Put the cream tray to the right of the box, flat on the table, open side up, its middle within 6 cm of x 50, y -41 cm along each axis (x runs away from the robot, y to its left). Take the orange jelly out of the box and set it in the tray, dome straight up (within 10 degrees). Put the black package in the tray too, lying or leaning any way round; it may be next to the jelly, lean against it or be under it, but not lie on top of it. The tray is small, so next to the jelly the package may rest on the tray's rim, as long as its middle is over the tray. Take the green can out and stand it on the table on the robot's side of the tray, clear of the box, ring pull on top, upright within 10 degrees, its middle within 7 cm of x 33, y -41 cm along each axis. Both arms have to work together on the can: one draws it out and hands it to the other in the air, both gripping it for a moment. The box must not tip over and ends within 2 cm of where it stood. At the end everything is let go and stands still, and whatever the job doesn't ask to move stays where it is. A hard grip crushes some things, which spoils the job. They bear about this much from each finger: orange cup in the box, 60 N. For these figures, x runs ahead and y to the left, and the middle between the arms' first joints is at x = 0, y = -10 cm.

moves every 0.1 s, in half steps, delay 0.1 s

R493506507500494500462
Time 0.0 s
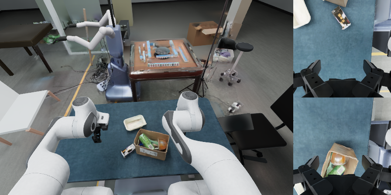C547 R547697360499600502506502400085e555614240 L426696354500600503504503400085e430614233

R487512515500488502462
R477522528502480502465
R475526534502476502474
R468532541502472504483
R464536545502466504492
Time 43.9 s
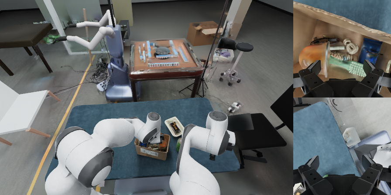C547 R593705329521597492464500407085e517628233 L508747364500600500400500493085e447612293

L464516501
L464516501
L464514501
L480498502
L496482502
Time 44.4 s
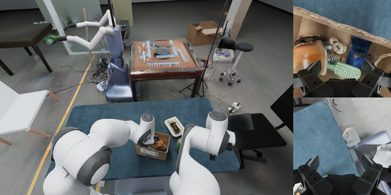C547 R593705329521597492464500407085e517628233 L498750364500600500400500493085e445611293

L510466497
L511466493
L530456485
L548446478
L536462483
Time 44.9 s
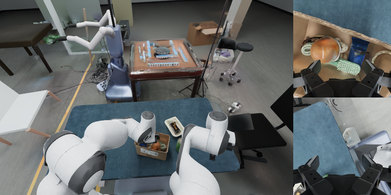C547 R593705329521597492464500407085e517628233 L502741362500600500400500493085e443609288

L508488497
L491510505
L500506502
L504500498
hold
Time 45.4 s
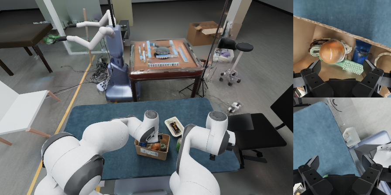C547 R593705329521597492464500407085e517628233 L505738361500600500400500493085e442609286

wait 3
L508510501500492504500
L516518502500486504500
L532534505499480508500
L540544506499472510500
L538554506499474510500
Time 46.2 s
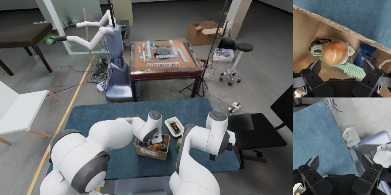C547 R593705329521597492464500407085e517628233 L509742361497600498402496480085e446611291

L530556503499478508500
L510554503500488504500
L500554504
L496542504
L496530502
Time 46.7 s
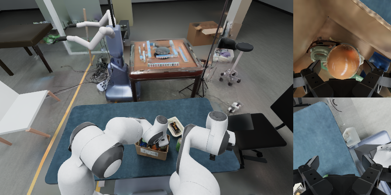C547 R593705329521597492464500407085e517628233 L514757361492600496406491468085e455617300

L500512500502502500460
L500504500502502500460
L500500500502500500460
L498500502502500500460
L496502500500500502460
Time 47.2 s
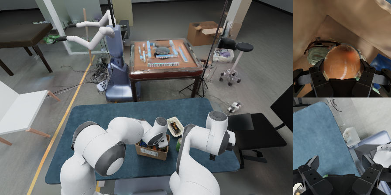C547 R593705329521597492464500407085e517628233 L514759361492600497406492468066e456618302

L498502500500500502460
L498492500500500500460
L498482502
L498472502
L500468500
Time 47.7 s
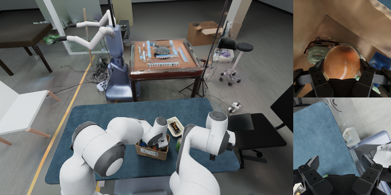C547 R593705329521597492464500407085e517628233 L513758361492600497406492468066e455617301

L502440498
L502410496
L500384498
L500384498
L502394498
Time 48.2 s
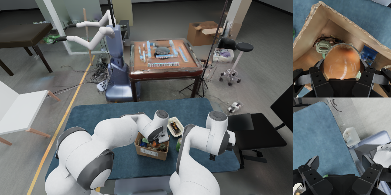C547 R593705329521597492464500407085e517628233 L513737362492600498406492468066e448612291

L502392498
L502434496
L502480498
L502514498
L504504500
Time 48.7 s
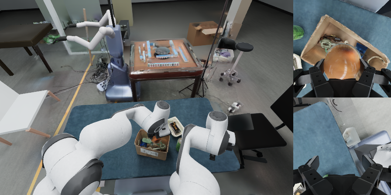C547 R593705329521597492464500407085e517628233 L513721361492600497406491468066e442608284

L504492500
L502494498
hold
hold
hold
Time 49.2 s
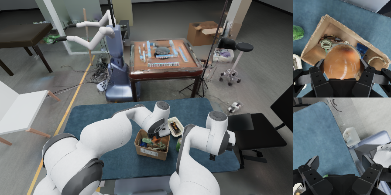C547 R593705329521597492464500407085e517628233 L513721361492600497406492468065e443609285

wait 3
L509496509
L516492518500498500490
L524488524498496498490
L522490524498494498490
L531484535498492498490
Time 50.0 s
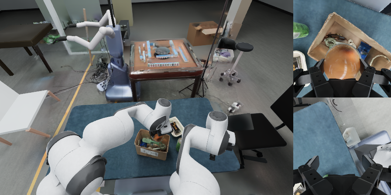C547 R593705329521597492464500407085e517628233 L517719365494600497406493466065e445610287

L542480544498492498490
L549478553498492496490
L547482551498492496490
L543492550498490496490
L547498551498490496490
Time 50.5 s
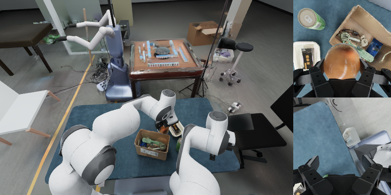C547 R593705329521597492464500407085e517628233 L528715377498600496409497459065e451614296

L547514551499490494490
L546522549497490494490
L540536544496490496490
L536544542498490496490
L533550535500492496490
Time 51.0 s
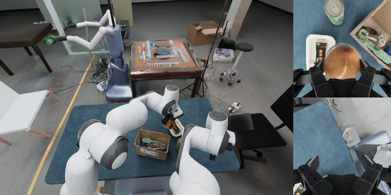C547 R593705329521597492464500407085e517628233 L539720389504600494413501451065e459623308

L531552533501492494490
L531554533498490496490
L531556535498492496490
L531556535498492496490
L531554533501492494490
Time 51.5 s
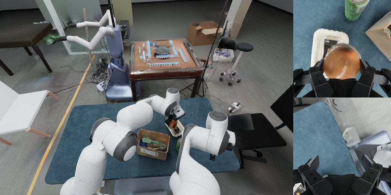C547 R593705329521597492464500407085e517628233 L547735398509599493417504445065e465633318

L531552533500492496490
L531554533498490496490
L527552529498492496490
L520548522
L515536513500496498490
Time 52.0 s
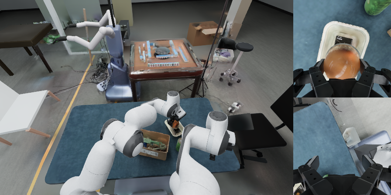C547 R593705329521597492464500407085e517628233 L554749406514599493421507439065e470646325

L509524507
L506520503
L502520500
L502520500
L502518500
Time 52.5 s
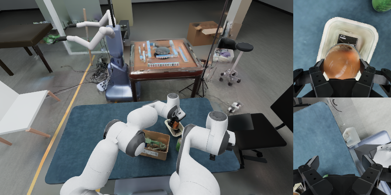C547 R593705329521597492464500407085e517628233 L556755407515599493422508437065e472651327

L502516500
L502512500
L500514500
L500514500
L500514500
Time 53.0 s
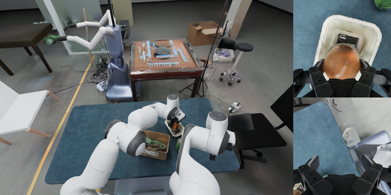C547 R593705329521597492464500407085e517628233 L556759407516599493423508437065e473652328

L500510500
L500506500
L500506500500502502519
L500506500500502502519
L500506500500500502519
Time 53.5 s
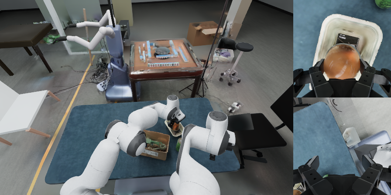C547 R593705329521597492464500407085e517628233 L556760407515599493422508438068e473653328

L500504500502500500514
L500498502502500500505
hold
hold
hold
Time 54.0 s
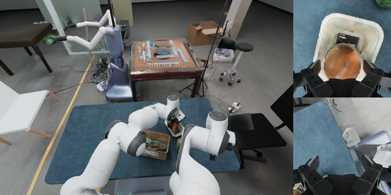C547 R593705329521597492464500407085e517628233 L556760407515599494422508438085e473653328

hold
L498482500
L494464501
L490440503
L490430503
L494414501
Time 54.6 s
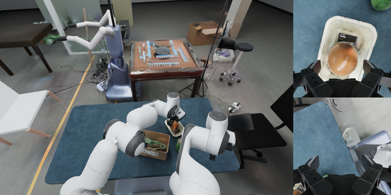C547 R593705329521597492464500407085e517628233 L555751408515599494422508438085e471649327

L496400498
L498436498
L498484498
L502520500
L506510503
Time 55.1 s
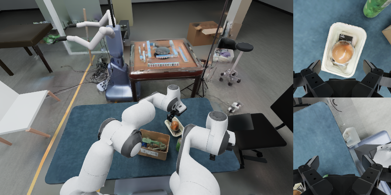C547 R593705329521597492464500407085e517628233 L554736408514599494422507438085e469642324

L502494502
hold
hold
hold
hold
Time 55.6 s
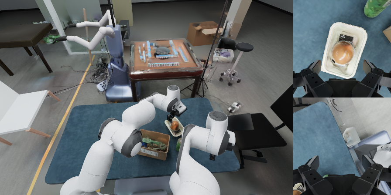C547 R593705329521597492464500407085e517628233 L554737408515599494422508438085e469643324

hold
hold
hold
hold
hold
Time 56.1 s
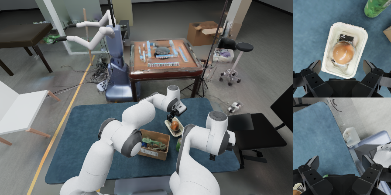C547 R593705329521597492464500407085e517628233 L554737408515599494422508438085e469643324

hold
hold
hold
hold
hold
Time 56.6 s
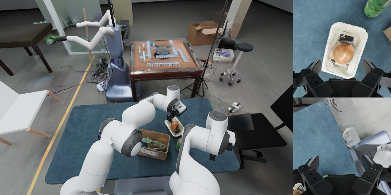C547 R593705329521597492464500407085e517628233 L554737408515599494422508438085e469643324

hold
hold
hold
hold
hold
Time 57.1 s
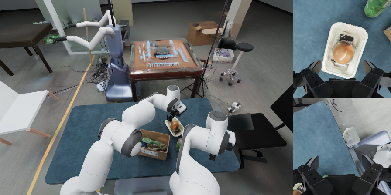C547 R593705329521597492464500407085e517628233 L554737408515599494422508438085e469643324

done
